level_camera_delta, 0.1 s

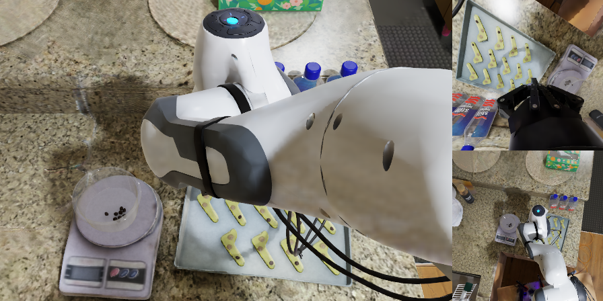R 0 696 446, -4 100 1, -94 -3 -33, 0. Camera 812, 2 80 60, 100 -2 0

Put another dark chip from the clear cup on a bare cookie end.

R410502512498527496501
